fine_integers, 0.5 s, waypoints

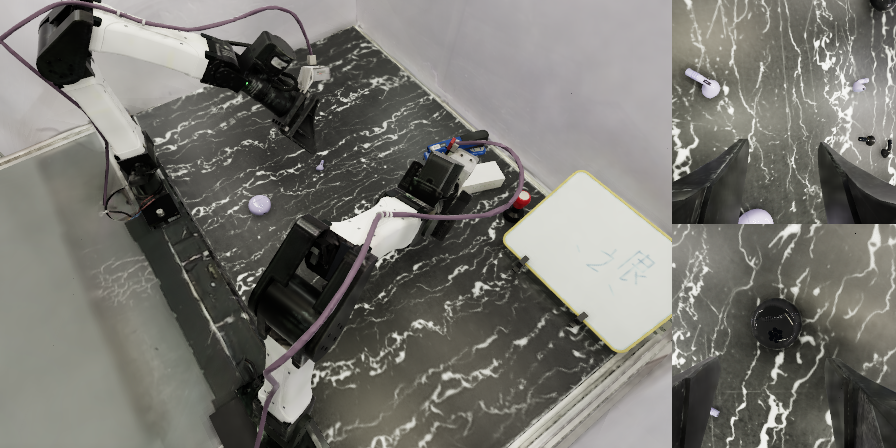R 440 -125 97, 64 37 -68, 37 -92 -15, 70. L 337 136 118, 55 -47 -69, -8 -85 52, 46. Camera 13 -445 831, 30 45 -84, 83 -56 0
44003,-12523,9712,-26019,-4197,-10824,7050,33662,13585,11798,24721,1124,7796,4561

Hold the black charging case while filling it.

45707,-10490,7143,-26653,-6899,-10327,6986,33554,12581,11990,24563,250,7562,4461
